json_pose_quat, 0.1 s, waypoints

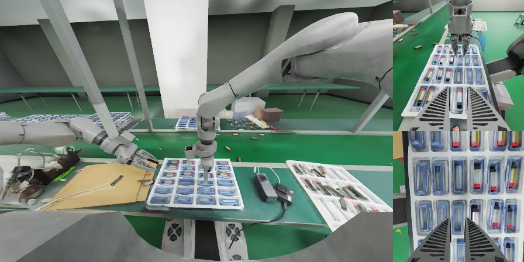R 146 -10 65, 0 -1 -100, 100 -5 0, 32. L 154 249 152, 0 -76 -65, -100 0 0, 39. Base. Camera -236 24 577, 86 2 -50, 1 -100 -2
{"right": {"position": [0.146, -0.010, 0.065], "rotation": [0.003, 0.725, 0.688, -0.001], "gripper": 0.032}, "left": {"position": [0.154, 0.249, 0.152], "rotation": [0.297, 0.640, -0.643, 0.299], "gripper": 0.039}, "base": [0.000, 0.000, 0.000]}

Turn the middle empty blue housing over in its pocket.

{"right": {"position": [0.142, -0.015, 0.065], "rotation": [0.001, 0.727, 0.687, -0.002], "gripper": 0.034}, "left": {"position": [0.155, 0.248, 0.153], "rotation": [0.299, 0.642, -0.642, 0.295], "gripper": 0.040}}
